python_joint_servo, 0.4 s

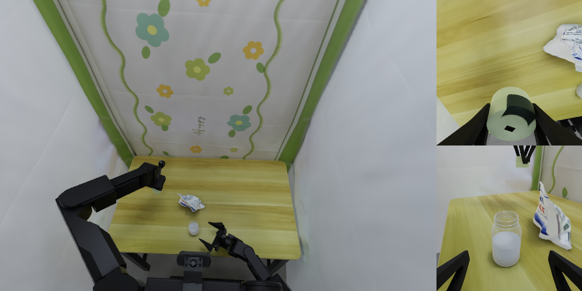R joints -1 25 34 -100 -18 29 -1, 314 -1 73, 43 90 -7, 90 -43 2, 88. L joints 93 -44 -110 89 102 27 -70, 490 260 177, 0 0 -100, -28 -96 0, 45. Camera -43 -70 1219, 62 2 -78, 4 -100 1
right.servo_j([-0.016, 0.445, 0.599, -1.754, -0.315, 0.509, -0.014])
right.gripper.move(0.088)
left.servo_j([1.624, -0.766, -1.924, 1.558, 1.785, 0.478, -1.213])
left.gripper.move(0.045)

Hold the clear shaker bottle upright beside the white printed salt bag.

right.servo_j([-0.061, 0.334, 0.652, -1.613, -0.234, 0.494, -0.068])
right.gripper.move(0.089)
left.gripper.move(0.000)
